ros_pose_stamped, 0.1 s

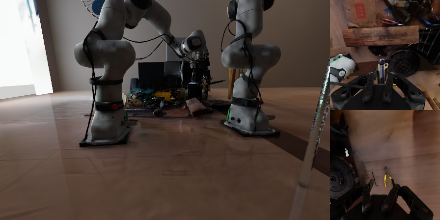R 422 -680 105, -2 4 -100, -21 -98 -3, 62. L 332 -279 196, -7 -27 -96, 98 -21 -1, 37. Camera -664 160 245, 97 -12 -23, -12 -99 0
right_pose: {position: {x: 0.4222, y: -0.6797, z: 0.1051}, orientation: {x: -0.994, y: 0.108, z: 0.010, w: 0.018}}
right_gripper: {position: 0.0623}
left_pose: {position: {x: 0.3324, y: -0.2791, z: 0.1960}, orientation: {x: 0.770, y: 0.622, z: -0.111, w: 0.084}}
left_gripper: {position: 0.0367}

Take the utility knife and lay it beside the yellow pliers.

right_pose: {position: {x: 0.4089, y: -0.6609, z: 0.1502}, orientation: {x: -0.975, y: 0.220, z: 0.039, w: 0.011}}
right_gripper: {position: 0.0619}
left_pose: {position: {x: 0.3321, y: -0.2780, z: 0.1963}, orientation: {x: 0.770, y: 0.622, z: -0.110, w: 0.084}}
left_gripper: {position: 0.0000}
